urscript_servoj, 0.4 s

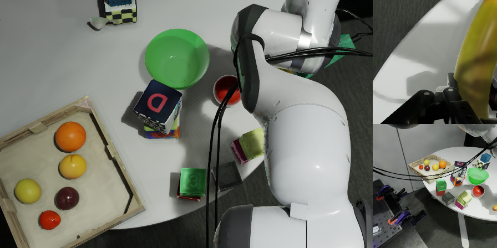R joints -26 64 -10 -62 13 127 -44, 652 -412 66, 2 0 -100, -10 99 0, 33. Camera 348 -27 1070, 24 -11 -96, -42 -91 0
servoj([-0.4521, 1.1232, -0.1816, -1.0817, 0.2318, 2.2102, -0.7676])
rq_move(161)

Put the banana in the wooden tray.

servoj([-0.2803, 0.7801, -0.2322, -1.4933, 0.2216, 2.2509, -0.5447])
rq_move(254)
